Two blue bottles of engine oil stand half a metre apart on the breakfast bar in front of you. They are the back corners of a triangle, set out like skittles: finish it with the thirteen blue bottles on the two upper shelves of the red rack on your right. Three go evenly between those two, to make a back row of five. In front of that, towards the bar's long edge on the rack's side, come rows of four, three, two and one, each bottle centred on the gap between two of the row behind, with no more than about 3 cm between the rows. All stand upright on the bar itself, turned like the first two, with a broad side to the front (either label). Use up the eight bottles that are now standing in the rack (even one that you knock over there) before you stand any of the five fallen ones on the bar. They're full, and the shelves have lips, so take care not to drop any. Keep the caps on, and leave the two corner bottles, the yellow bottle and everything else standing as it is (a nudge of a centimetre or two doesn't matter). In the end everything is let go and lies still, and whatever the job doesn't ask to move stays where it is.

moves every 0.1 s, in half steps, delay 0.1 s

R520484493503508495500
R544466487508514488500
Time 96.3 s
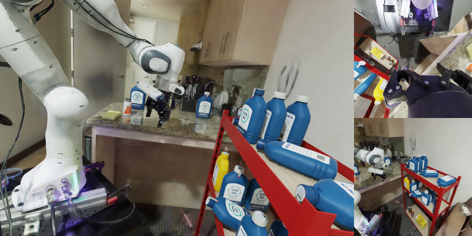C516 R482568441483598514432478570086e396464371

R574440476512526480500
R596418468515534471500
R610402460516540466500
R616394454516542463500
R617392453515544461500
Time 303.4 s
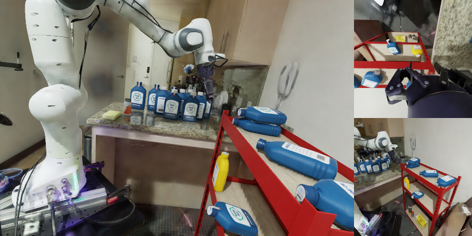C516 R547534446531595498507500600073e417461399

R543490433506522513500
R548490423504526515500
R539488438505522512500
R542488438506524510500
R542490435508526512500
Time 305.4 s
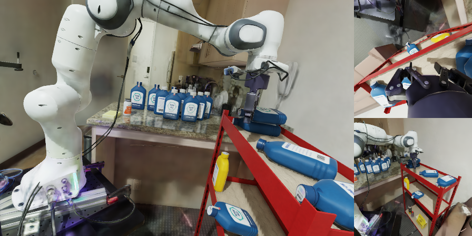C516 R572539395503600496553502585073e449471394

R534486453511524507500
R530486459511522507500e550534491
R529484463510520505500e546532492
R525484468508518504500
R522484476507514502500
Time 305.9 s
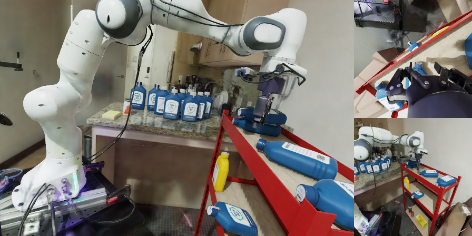C516 R577540385498600500562501578073e458476392

R519484482507512502500
R514484483507512502500
R514484483507514502500
R513484481507514502500
R511484483507512502500
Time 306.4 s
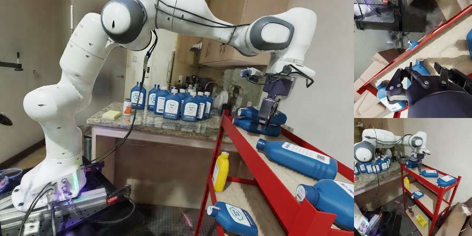C516 R579540383496600501564502576073e461479391

R508484488507512502500
R505482490506510500500
R505482493506510500500
R503482495506508500500
R502482493506508500500
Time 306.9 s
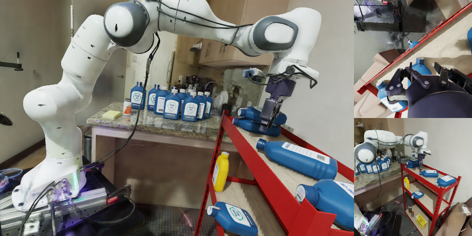C516 R580540382496600501566502576073e463481391

R502486493504508499500
R502490496504506499500
hold
hold
R501502504
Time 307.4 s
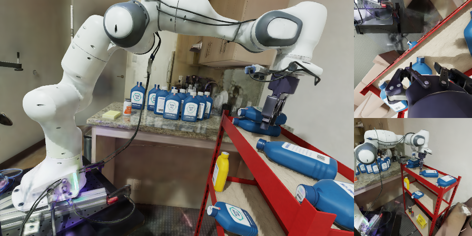C516 R580538380496600504568500573073e464481390

R500502503
hold
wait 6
R497526503
R496552501
R496552501
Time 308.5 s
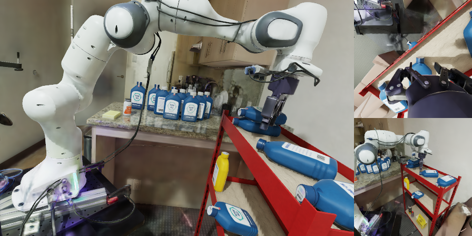C516 R580539381496600504568500573073e464481390

R496562501
R493560501
R493556501
R491542502
R491534502
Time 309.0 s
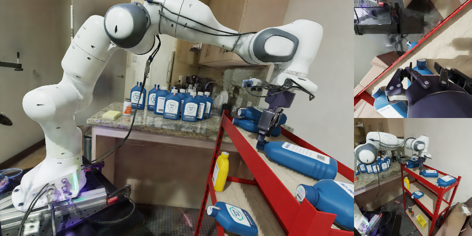C516 R580549381495600505569500573073e464481390

R491528502
R491526502
R488526502
R488522502
R488520502
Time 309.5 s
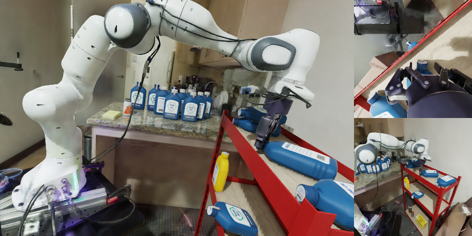C516 R580554381495600505569500573073e464481390

R488518502
R488518502
R488512502
R488508502
R488504502
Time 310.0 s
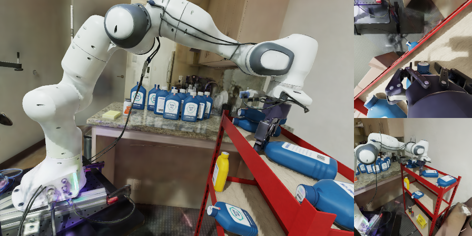C516 R580557381494600505569501572073e464481390

R491502502
R491500502497498497460
R488502502499498498460
R487504500497498500460
R490506498497498500460
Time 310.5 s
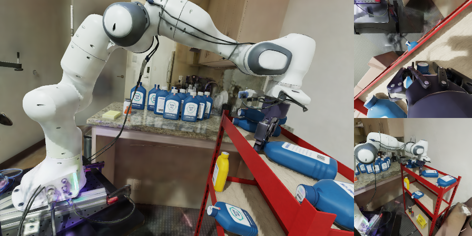C516 R580556382496600505569499573056e463480390

R493506495497498500460
R498504494498498501460
R500502494498498501462
R500502494498498501462
R500502494498500501462
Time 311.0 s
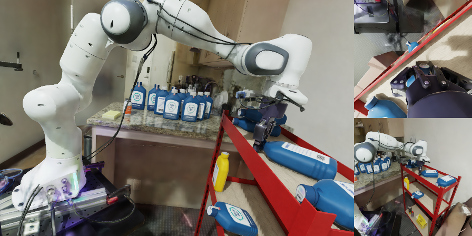C516 R579557382496600504568499573038e461479391

R500502494
R500502494
R502502496
R502502496
R502502496
R502502496
R502502496
R502502496
R502502496
R502502496
R502502496
R502502496
R499486498497500497490
R494470502493500495490
R492446506489500491490
R489420512487500485490
R489398517486502480490
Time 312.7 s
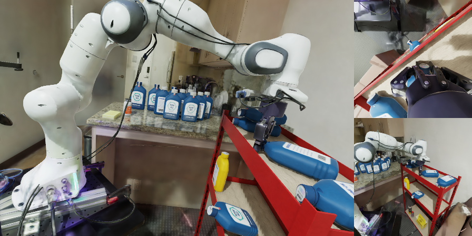C516 R578555381497600499567503574038e460478392

R487384522488504476490
R491380523488504473490
R492382522488504473490
R499386517487502472490
R506388513485502470490
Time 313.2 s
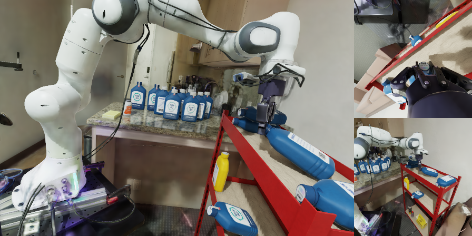C516 R578540380506599489567504574038e454473393

R512392508485502470490
R518394506484502469490
R524400501484500469490
R530404495486500468490
R535412492486500468490
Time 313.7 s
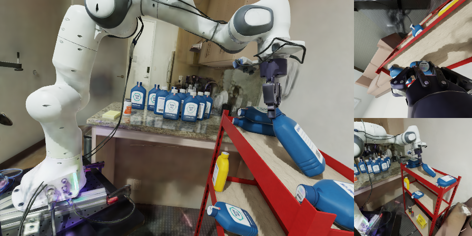C516 R582524376520595475568505574038e448470394

R539416488486500468490
R538412489486500468490
R536406493486500468490
R524392503488500471490
R513380515490500472490
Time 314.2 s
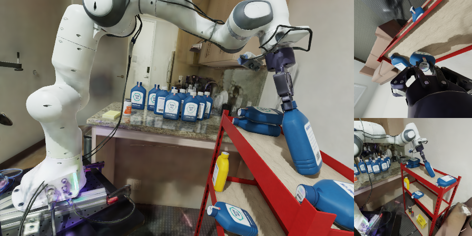C516 R587516370530589466568505573037e447470394

R507368523492498475490
R505360527492498475490
R504384526496498480490
R502410521499500483490
R501436517501500486490
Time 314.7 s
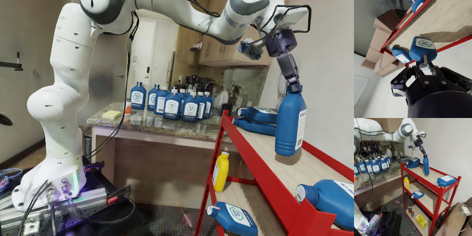C516 R588503371538584461568504574037e444468395

R503448516501502489490
R503452519501500489490
R503452519501500489490
R503456519502500490490
R502466514502500493490
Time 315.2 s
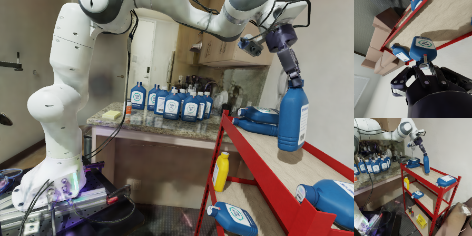C516 R588498372540583460568502573037e443468395

R501480507
R500496503
R500506500
R500510500
R500508500
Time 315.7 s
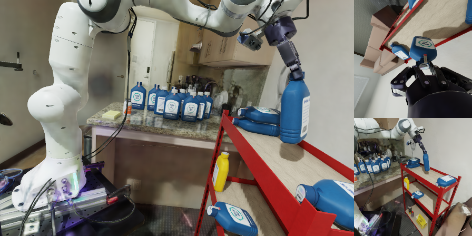C516 R588495373542582461568500573037e442467395

R502508499
R502508499
R503506497
R503504497
hold
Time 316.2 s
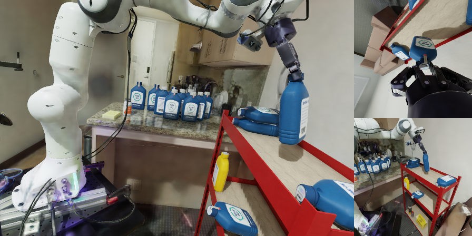C516 R588496373541582461568500573037e443468395

hold
hold
hold
R488492523500488500490
R475486548501476502490
R459482569501464502490
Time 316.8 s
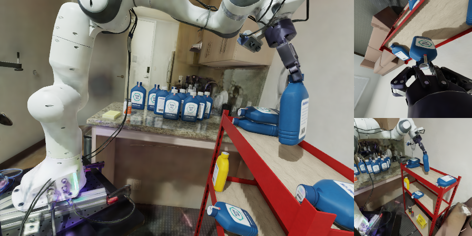C516 R588496374542582461568501574037e442467395

R445480583503458503490
R441484576503460503490
R435488578504458505490
R435490581504454505490
R440494577504456505490
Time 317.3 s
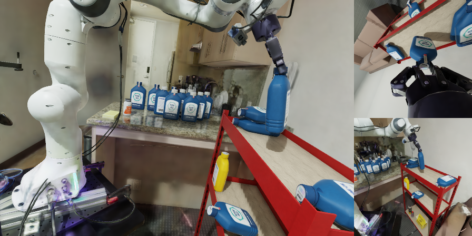C516 R581491388547583472549502587037e433464395

R438496581504456505490
R438496584502456506490
R441498579501458504490
R441498582501456504490
R439500583504456505490
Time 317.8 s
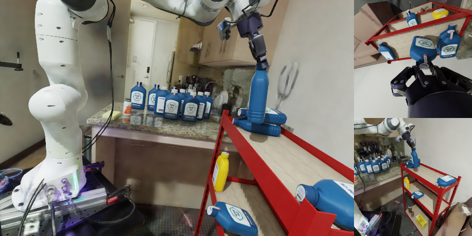C516 R573490401549585482529504596037e425462395

R442502580504458505490
R441504582502458506490
R440506584502456506490
R441508582502458506490
R438514584502458509490
